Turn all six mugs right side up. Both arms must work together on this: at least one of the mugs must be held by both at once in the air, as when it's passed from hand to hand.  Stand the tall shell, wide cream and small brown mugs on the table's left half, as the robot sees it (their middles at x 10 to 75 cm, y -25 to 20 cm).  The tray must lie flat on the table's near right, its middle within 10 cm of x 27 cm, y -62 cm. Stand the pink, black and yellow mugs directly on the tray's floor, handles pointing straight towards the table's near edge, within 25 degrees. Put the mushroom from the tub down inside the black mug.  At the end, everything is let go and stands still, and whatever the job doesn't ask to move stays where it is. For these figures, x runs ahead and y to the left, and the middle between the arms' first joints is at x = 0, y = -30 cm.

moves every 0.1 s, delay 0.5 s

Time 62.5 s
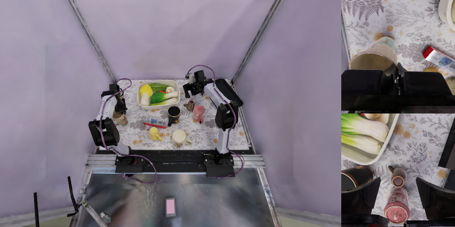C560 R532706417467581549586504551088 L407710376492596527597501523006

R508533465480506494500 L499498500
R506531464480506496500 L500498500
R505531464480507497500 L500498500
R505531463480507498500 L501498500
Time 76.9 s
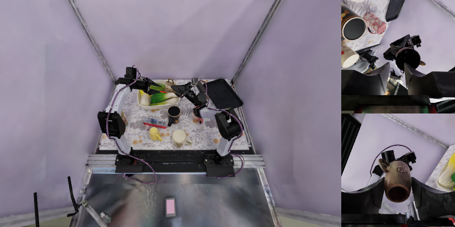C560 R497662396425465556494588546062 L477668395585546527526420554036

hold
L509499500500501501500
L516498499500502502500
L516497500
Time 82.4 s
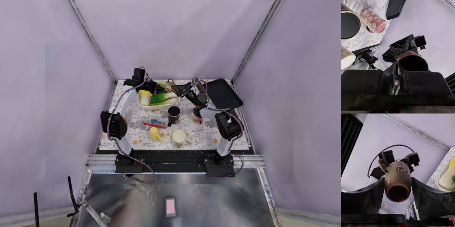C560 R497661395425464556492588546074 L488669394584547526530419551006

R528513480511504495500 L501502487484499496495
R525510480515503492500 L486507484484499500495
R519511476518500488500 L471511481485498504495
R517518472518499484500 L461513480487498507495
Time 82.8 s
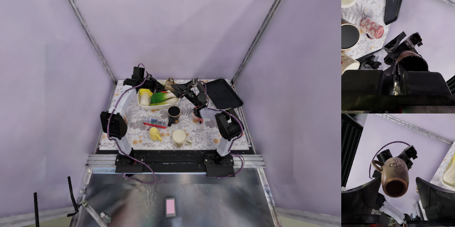C560 R497663394425467557489591539087 L488667396584545530531414541005

R515521472520498481500 L456516475490497512495
R511521473522497479500 L457517469493497515495
R508523477520497478500 L465516466494498515495
R507529478519497477500 L465521464494498517495
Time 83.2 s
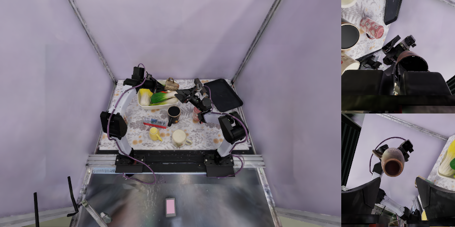C560 R505668388424469557491592537087 L487668395584546530532415542005

R507532478518497476500 L462529464493497518495
R507533481517498477500 L463534468491496518495
R507535481517498476460 L461535467491495519495
R508537482517497476460 L461534466492495519495
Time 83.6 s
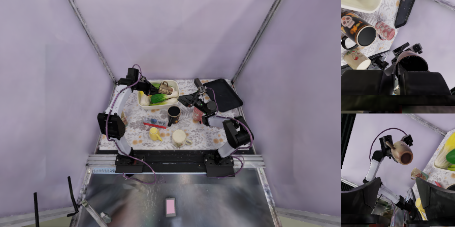C560 R509670379417473549498589545087 L476672393577556531541420544005

R508537484516497477471 L463532467492495518495
R509539484516497477500 L461531466493494518495
R509540483516496476500 L461532467493494519495
R509539483515496477500 L463532467493494518495
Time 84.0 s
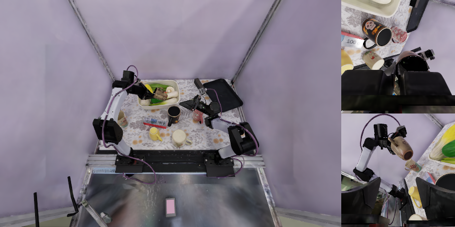C560 R511673371411482542508584554082 L466676386566567534554426540005

R509539482516496477500 L461532467493494518495
R510541482516495476500 L460533466493494519495
R509542484515495477500 L461532467493494518495
R509543483514494476500 L461533467493493519495
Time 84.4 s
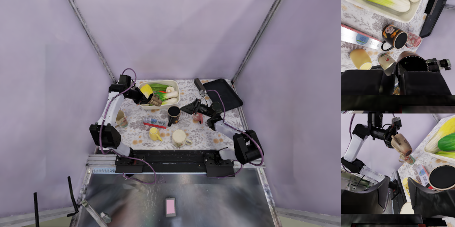C560 R512677365407492536518576562047 L456683380553576537566436538005

R509541482515494476500 L460533467494493519495
R508537482515493478500 L462532468494493518495
R508533481516492478500 L460531469496493518495
R508532482517492477500 L459530471497493519495
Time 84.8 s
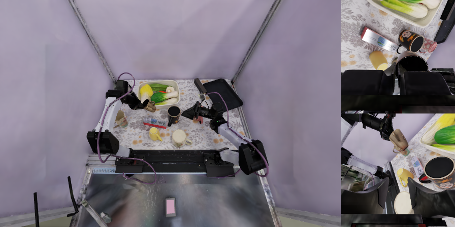C560 R514681358406504533527566570047 L446690374537584541577448538005

R508529485517492478500 L462529473497493518495
R508527485518492478500 L461530472497493518495
R509527485518492478500 L460531473498493519495
R509526487517492479500 L461530473498493518495
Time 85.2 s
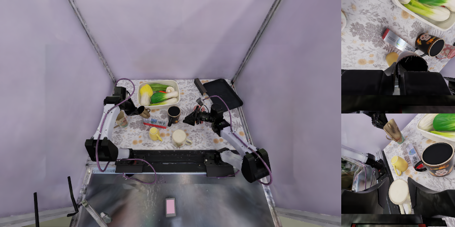C560 R517689351406519529534557574047 L436696367520588542584462538005

R509525487517491479500 L462532473498493518495
R509524488518491479500 L462533475498494517495
R509523489517491479500 L464535476498493517495
R507517495516492484500 L472528481497494512495
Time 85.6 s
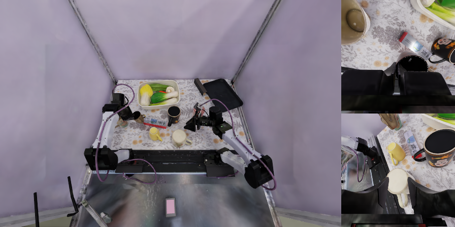C560 R518695343409533525538546580047 L426702361504589545589477538005

R508517496515493483500 L481527487497494508495
R508517496516492483500 L488526491497494504495
R507517493516491483500 L491530490496494502495
R506513496515492485500 L493528489496493501495
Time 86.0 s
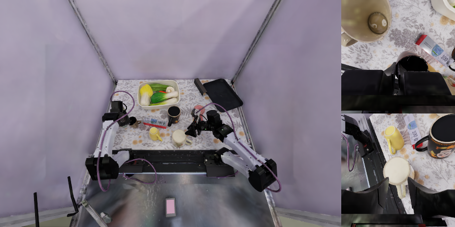C560 R520701336414545522539534586047 L416710355488587548592491539005

R506512499514493487500 L494520490497493501495
R506512501513494488500 L494514491497493500495
R505511502512493489500 L495511491497493500495
R504511502512493489500 L496511489496493499495
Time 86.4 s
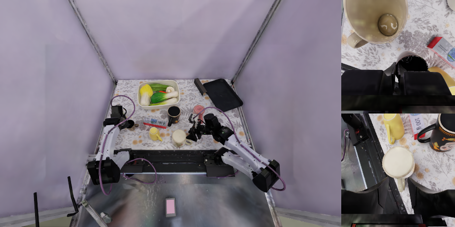C560 R522705331419555521539524589047 L411715353481585549592499538005

R504512502511493489500 L496512488495493499495
R503511501511492490500 L497512487495493499495
R503509503511493491500 L497511488495494499495
R502507505510493493500 L498508490496495499495
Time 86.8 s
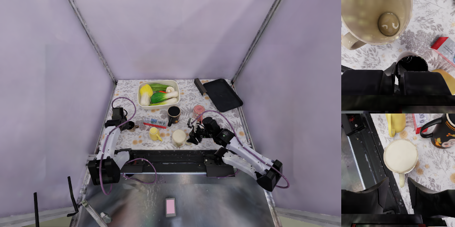C560 R523707327423561522538515591047 L411719353480584550592500538005

R501506507509494494500 L499505493497496499495
R501505508509494495500 L500503495497498499495
R500505507508493495500 L501502496
R499505507508493496500 L501502497
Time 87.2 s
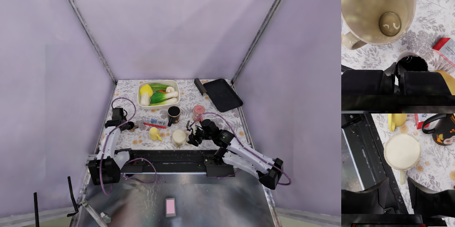C560 R524708325427564522537511592047 L410720353479584549592500539005

R499504506507493496500
R499503505507494497500
R499501504506495499500
R498498503505496500500
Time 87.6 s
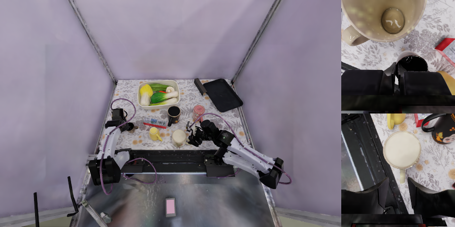C560 R524709325428566523537508592047 L409721351477586546590501544005

R498498502503498501500
R498498501
hold
L501499501
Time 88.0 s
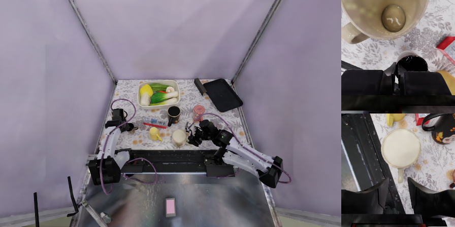C560 R525711326430568523534504594047 L409722350477586545590501544005

hold
hold
hold
hold
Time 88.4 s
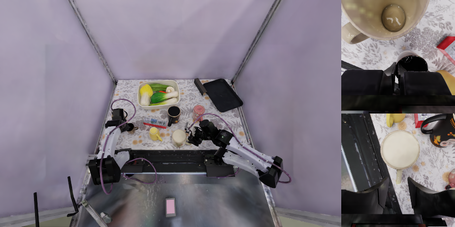C560 R524710327430567523532500595047 L409722350477587544590501544005

hold
hold
hold
hold
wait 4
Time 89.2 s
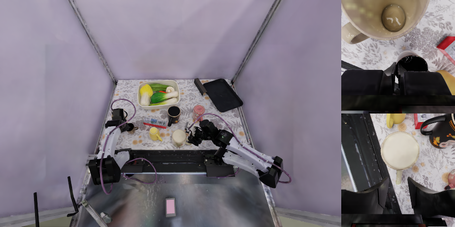C560 R524710327429566524532500595047 L409722350477587544590501544005

R499516502500499499500 L500505502501502500495
R498531503 L500512503501504500495
R497541504 L500517503502506500495
R496543505 L500520503501505500495
R493539506503499501500 L499518503501503500495
R492523507504499503500 L498511505502502501495
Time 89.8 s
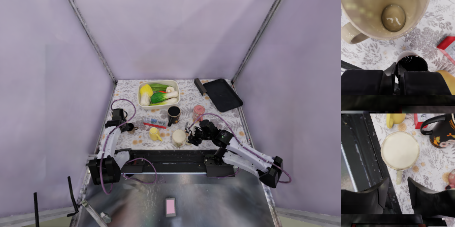C560 R524710327429566524532500595047 L409722350477587544590501544005

R490517508504499503500 L498508504
R488513510505500504500 L498508500500501501495
R487514509504500503500 L498508498
R488515507503500502500 L498509496
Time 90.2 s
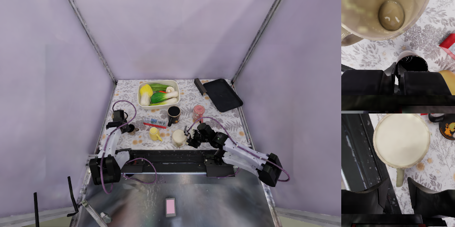C560 R525724326432570521532502595047 L410726349479587545592501540005

R489506508503500502500 L498509496498501500523
R491499509503501503500 L498509495498500500523
R494496507503501503500 L499509495498500500521
R497496505502501502500 L499508496
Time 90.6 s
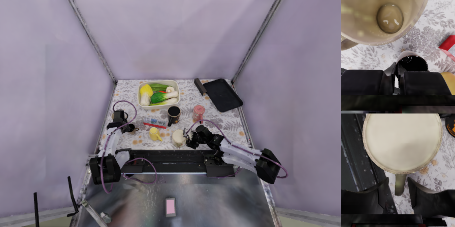C560 R524730327431569522531502595047 L410727351479586547592501539005

R499498503 L499508496
R500500503 L499508496
R500500502 L499507496
L499504498
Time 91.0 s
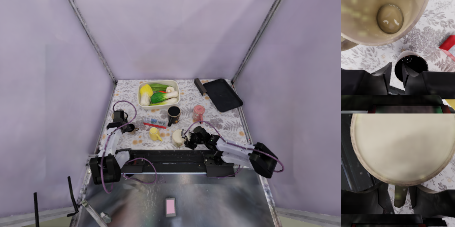C560 R521735327431569521530501595047 L410727351479586547592501539026

hold
L500485501
L500470501
L500468500
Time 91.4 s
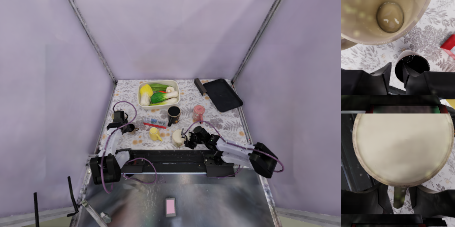C560 R521735328430568522530501595047 L410728350479586546592501539027

L502457502502500499500
L506455499501500497500
L508450497501499495500
L508460497501499495500
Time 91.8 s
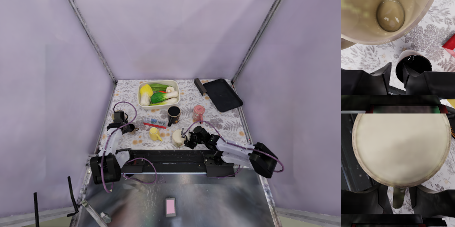C560 R520734328430568523531500595047 L409729350479587545592502539027

L516465498503498490500
L523468499504497484500
L523470500505496485500
L526463506508496482500
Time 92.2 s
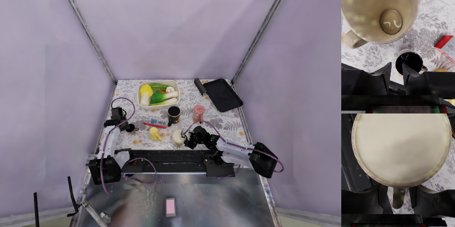C560 R521735328430568523531500595047 L409718352480586547592500539027

L530462507509495479500
L526468505508496482500
L529464507509496480518
L531462507510496479518
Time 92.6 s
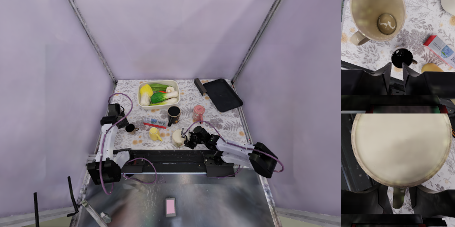C560 R521735328430568522531500595047 L413708353486586550592492539027

L527465506509496482514
L529460508511496480500
L532458508511496479500
L528462508510497482500
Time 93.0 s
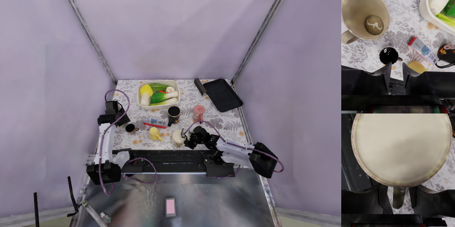C560 R521735328430568522531500595047 L419701356497583556588475541029

L530457510512497480500
L531454512514497479500
L527458511513497481500
L530453513515497480500
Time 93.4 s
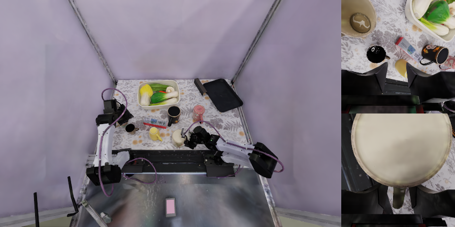C560 R521735328430568522531500595047 L424695358506579561582461543045

L531449514515497478500
L527454512514498481500
L528450513515497480500
L529447514516496478500
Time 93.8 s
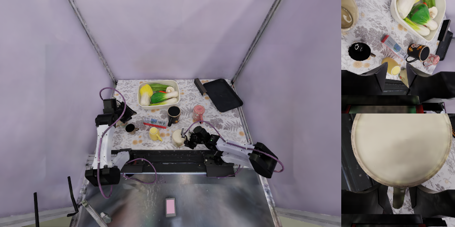C560 R521735328430568522531500595047 L432687360517572567571443542045

L526452511514497481500
L526449512515497479500
L526449512515496478500
L523455510513497481500
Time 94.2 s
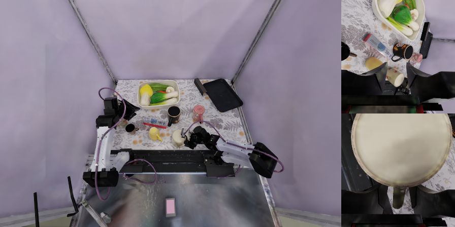C560 R521735328430568522531500595047 L439680364526562574559429539045

L522456510513496482500
L517462510511495483500
L517465510510495483500
L515469508509496485500
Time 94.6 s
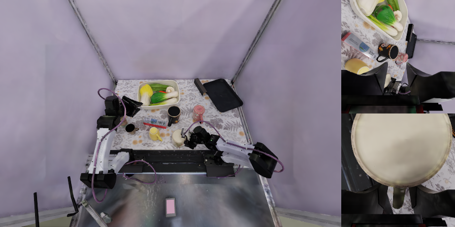C560 R521735328430568522531500595047 L445672367532552580547419534045

L511471507509495487500
L508473506508496489500
L506477505507496490500
L505478504506497491500
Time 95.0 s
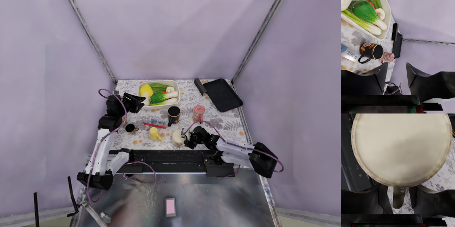C560 R521735328430568522531500595047 L452662370538538585533409526045

L506481503506497492500
L507481502505498492500
L507483502505498492500
L504485502504498494500
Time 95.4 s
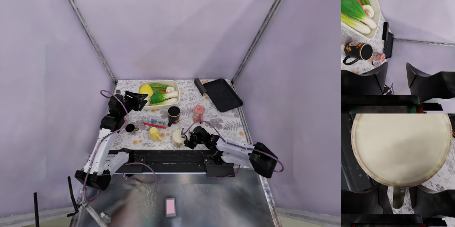C560 R521735328430568522531500595047 L457657372540529587523405521045

L502488502504498495500
L501490501503498497500
L501491501503499497500
L501492500502499497500
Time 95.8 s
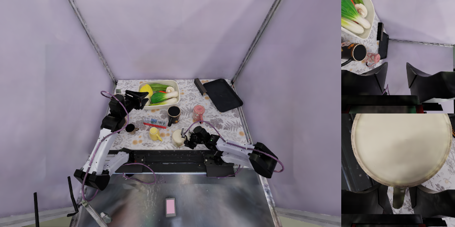C560 R521735328430568522531500595047 L459654373540523589516403518045

L501492500502499497500
L501493500
L501495499
L500496499
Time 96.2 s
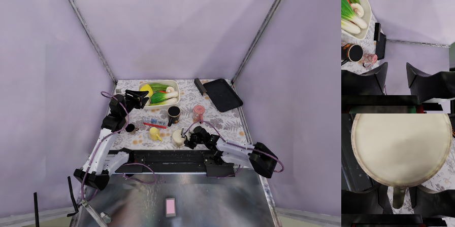C560 R521735328430568522531500595047 L460652373540521589514402517045

L500497499
hold
hold
hold
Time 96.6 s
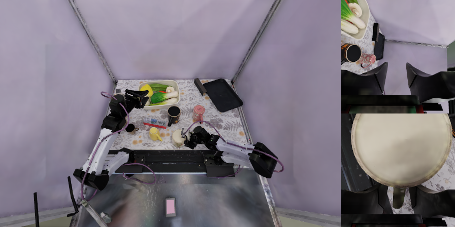C560 R521735328430568522531500595047 L460651373540519590512402516045

hold
R501498500
R502497500
R502497500500500500460
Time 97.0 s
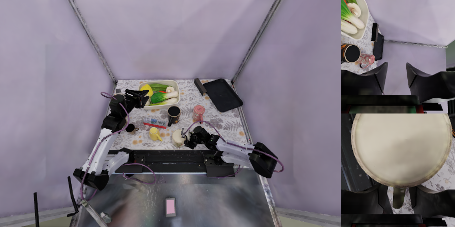C560 R521735328430568522531500595047 L460650373539518590511402515045

R501497499501499500460
R500497500501499501465
R500498499501499500486
R500498500501499500486
R500498499501499500486
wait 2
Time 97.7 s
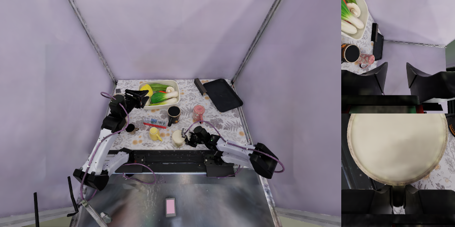C560 R521734328430568523532501595016 L460650373539518590511402515045

R499499501
R499499502
R496484506502499502490
R492470510503499504490
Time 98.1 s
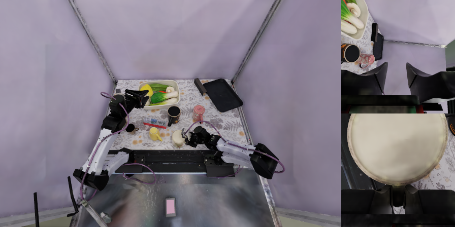C560 R521734328430568522532501595016 L460650373539518590511402515045

R491466511504498505490
R487453514504498507490
R484443517504498509488
R480431519504498512488
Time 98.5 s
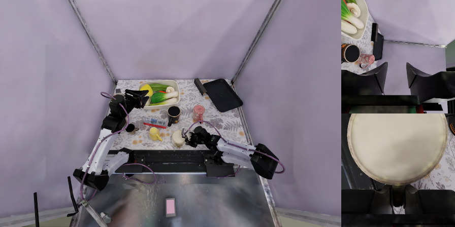C560 R521734328431568522532501595016 L460650373539518590511402515045

R476432519506498515488
R472431519500498520490
R471433518494498522490
R473442515493498521490
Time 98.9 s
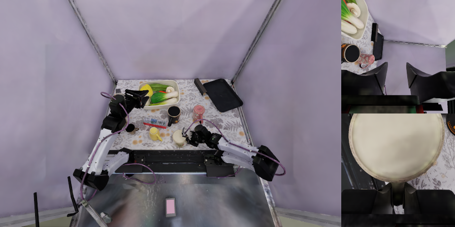C560 R524732328434572521531501595013 L460650373539518590511402515045

R469441516491499523490
R467441512489498526490
R465437513485498528490
R465432516484499530490
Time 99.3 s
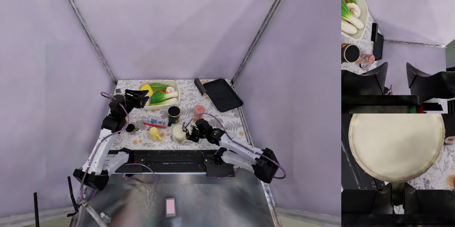C560 R523720333432570521533503594013 L460650373539518590511402515045

R464429516484500531490
R464427515485499532490
R464426515486499533490
R470434512492497528490
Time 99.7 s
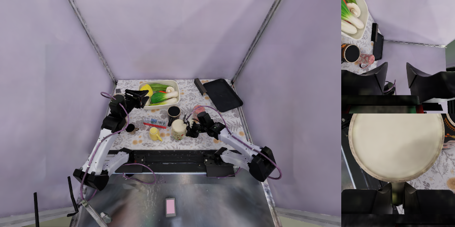C560 R520713337426565516537520591013 L460650373539518590511402515045

R471432513493497528490
R472431514492497528490
R471427517490498529490
R472425519489500530490
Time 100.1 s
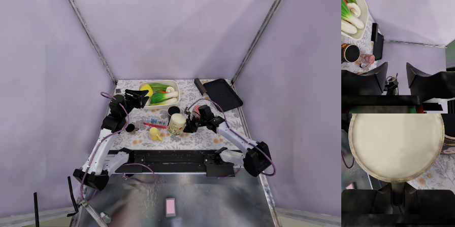C560 R515704341417555509539545580013 L460650373539518590511402515045

R477433514495498526490
R478431513496498526490
R479430513495498526490
R478428516492500528490
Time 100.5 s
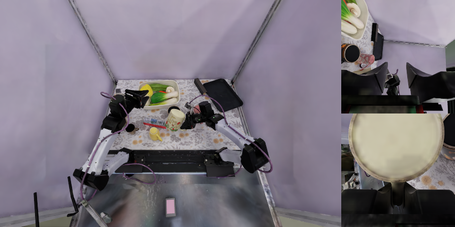C560 R510697344410543506536564568013 L460650373539518590511402515045

R478427517490501529490
R479425517490502529490
R480425515490502529490 L506486495502503500500
R482426513490502529490 L512472489503505499500
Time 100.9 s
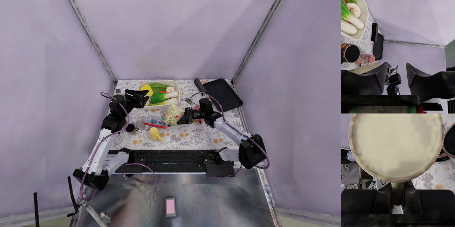C560 R506691348406532507530578555013 L460650373539518590511402515045

R484429512493503527490 L517470484505508499500
R486433509497503525490 L518478484504508499500
R488437506501502522490 L515494487502507500500
R491440505504502520490 L512499489501505500500
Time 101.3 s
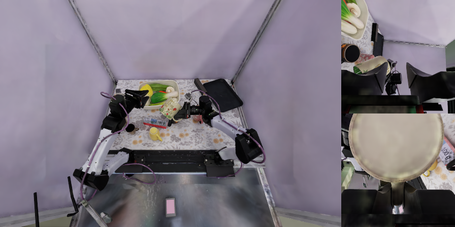C560 R500681354402515510518593533013 L460650373539518590511402515045

R493444504507502518490 L508498491501504500500
R494445504508503517490 L506499492502503500500
R493445504508503517490 L504501494
R493444504508503517490 L505502494502502500500
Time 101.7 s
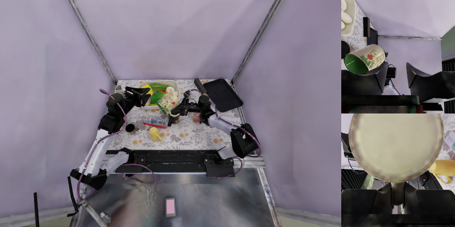C560 R496674358401503513505599512013 L465640369546512588510401508045

R493444504508503517490 L505504495502502499500
R494444504509504517490 L504506496501502499500
R495445503510504517490 L504508499
R497447501513503516490 L503509501
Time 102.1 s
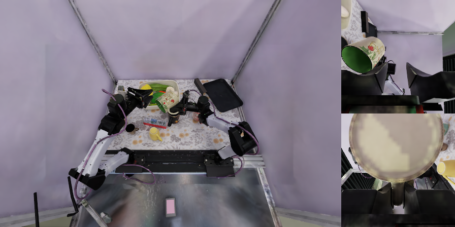C560 R494671360401499515499600502013 L468640366551511585511401507045

R498448500514502515490 L503509502
R499449499516502514490 L501509504
R499450498516502513490 L500508504
R500450498517502513490 L500507504
